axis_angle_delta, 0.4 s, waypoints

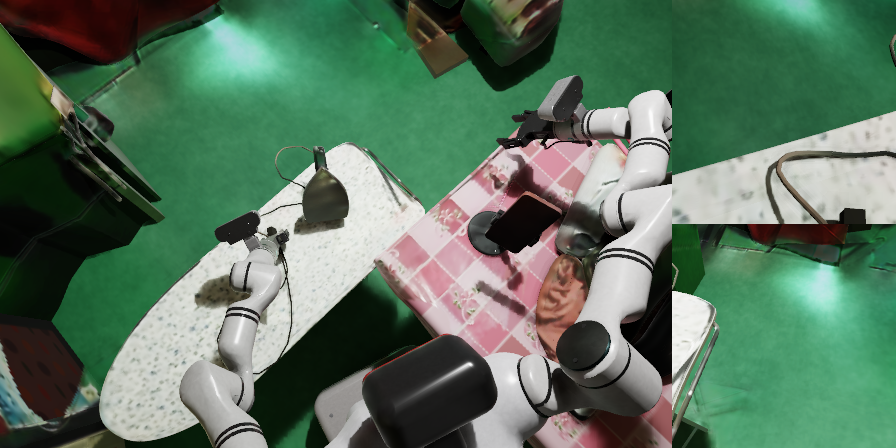R 429 -515 180, 52 25 -82, 48 -88 3, 64. L 484 78 31, 41 -20 -89, -6 -98 19, 47. Camera 155 70 1211, 24 -12 -96, -45 -89 0

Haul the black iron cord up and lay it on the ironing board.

left position: -2.2 1.2 5.0; rotation: 0.98 -0.12 0.13 0.2; gripper: 4.8
